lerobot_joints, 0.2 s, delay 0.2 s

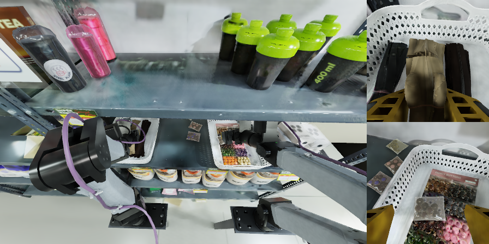R joints 5 67 29 0 -12 -8, 329 -165 120, 75 28 -60, 33 -94 -2, 85. L joints 26 97 26 39 17 10, 364 360 48, 85 11 -51, 12 -99 0, 35. Camera -40 55 603, 66 3 -75, 3 -100 -1
{"right_j1.pos": 4.8, "right_j2.pos": 66.9, "right_j3.pos": 29.3, "right_j4.pos": -0.1, "right_j5.pos": -12.3, "right_j6.pos": -7.6, "right_grip.pos": 91, "left_j1.pos": 26.4, "left_j2.pos": 97.4, "left_j3.pos": 25.8, "left_j4.pos": 38.9, "left_j5.pos": 16.6, "left_j6.pos": 10.4, "left_grip.pos": 37}

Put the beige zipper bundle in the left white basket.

{"right_j1.pos": 4.8, "right_j2.pos": 66.9, "right_j3.pos": 29.3, "right_j4.pos": -0.1, "right_j5.pos": -12.3, "right_j6.pos": -7.6, "right_grip.pos": 91, "left_j1.pos": 26.5, "left_j2.pos": 97.4, "left_j3.pos": 25.9, "left_j4.pos": 38.7, "left_j5.pos": 17.0, "left_j6.pos": 10.1, "left_grip.pos": 52}
